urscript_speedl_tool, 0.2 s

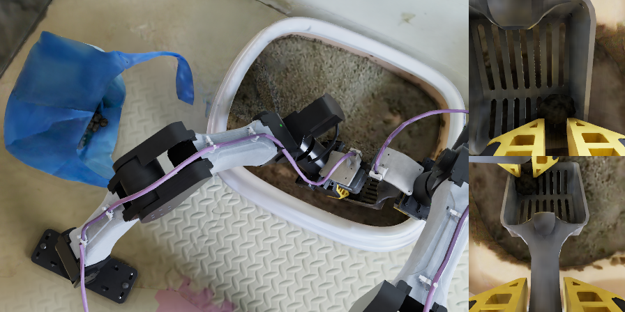R 303 1003 202, -12 99 13, 49 -5 87, 21. L 215 1097 234, 69 59 -42, -52 0 -85, 11. Camera 1136, 0 97 26, 100 0 0

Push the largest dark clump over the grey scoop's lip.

speedl(in_tool([-0.001, -0.002, 0.000, -0.01, 0.01, -0.01]), a=5) # right
rq_move(255) # right
speedl(in_tool([0.002, 0.002, 0.001, 0.00, 0.00, -0.01]), a=5) # left
rq_move(225) # left
